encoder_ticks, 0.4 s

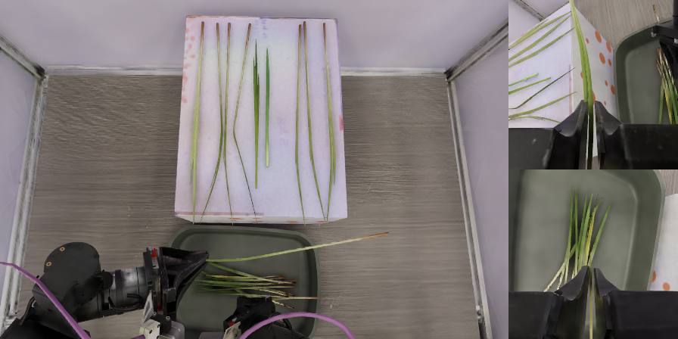R joints 60 77 53 -22 -8 -38, 173 13 142, 21 68 -70, 93 7 36, 5. L joints -21 71 69 -34 55 65, 266 71 294, 13 -93 -34, -84 8 -53, 6. Camera 298 -5 851, 21 -2 -98, -1 -100 2
2734,2919,2655,1798,1959,1613,5,1804,2854,2836,1658,2673,2793,6

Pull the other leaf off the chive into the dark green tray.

2812,3120,2619,2101,2133,1670,2,1824,2920,2895,1581,2761,2640,2
